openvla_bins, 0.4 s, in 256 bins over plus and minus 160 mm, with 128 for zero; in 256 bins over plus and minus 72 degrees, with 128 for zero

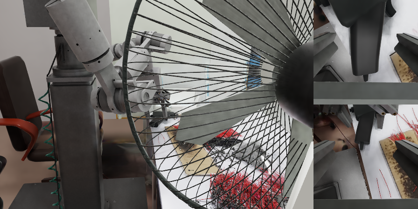R -14 2 1169, 10 61 78, 98 6 -17, 73. L 2 66 1291, 19 94 27, 92 -8 -39, 74. Camera 476, 0 -95 -30

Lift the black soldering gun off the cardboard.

128 128 128 128 128 128 254 126 130 130 128 128 128 243
